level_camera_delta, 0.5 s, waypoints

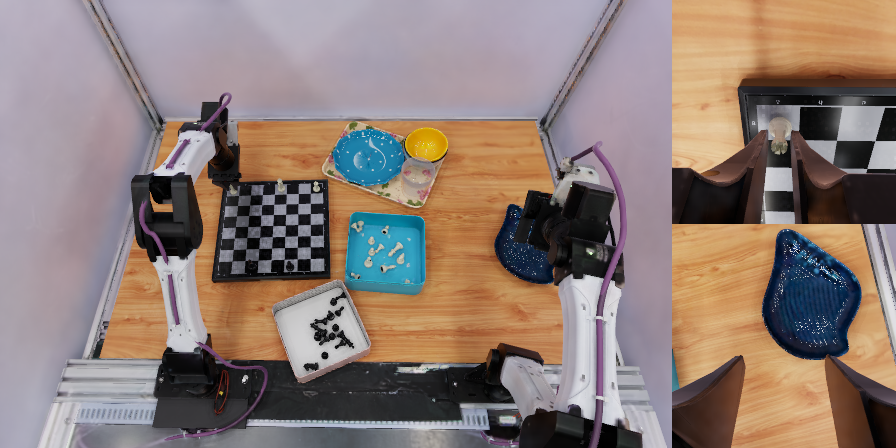R 387 737 416, 20 65 73, 97 0 -26, 60. L -287 911 659, -1 94 35, 100 0 3, 16. Camera 958, -1 86 51, 100 2 0

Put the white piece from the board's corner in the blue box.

R500500500 L500489499500500500484
